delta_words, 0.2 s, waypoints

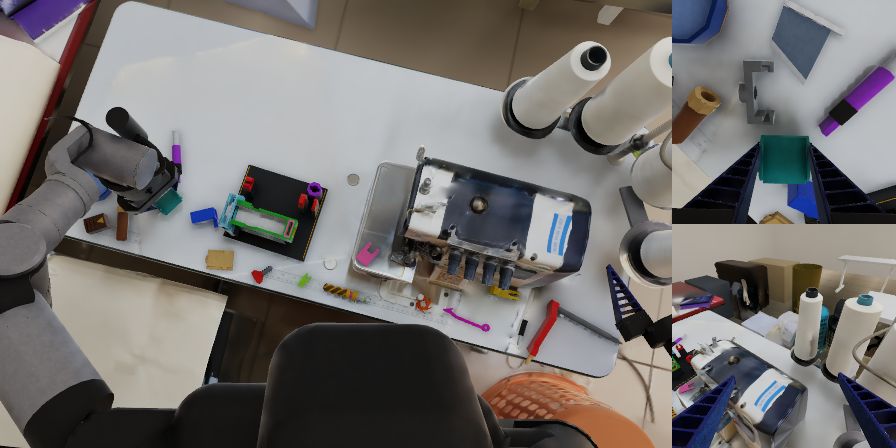R 416 770 98, -36 27 89, 93 -2 38, 103. L -344 1130 263, -3 100 4, 71 -1 71, 48. Camera 1159, 0 98 18, 100 0 0

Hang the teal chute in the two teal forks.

L right 29 up 17 near 8 tipnear 3 ccw 7 tipright 3 close 43
